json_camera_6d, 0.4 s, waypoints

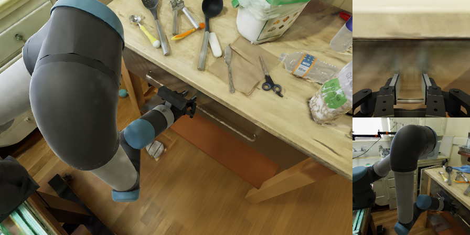R 45 -75 824, 53 -43 73, 81 53 -27, 29. Camera 612, 1 -45 -89
{"arm": {"position": [0.045, -0.075, 0.824], "rotation": [0.268, -0.729, -0.630, 0.805, 0.528, -0.269], "gripper": 0.029}}

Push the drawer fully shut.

{"arm": {"position": [0.046, -0.078, 0.828], "rotation": [0.269, -0.729, -0.630, 0.808, 0.527, -0.265], "gripper": 0.029}}
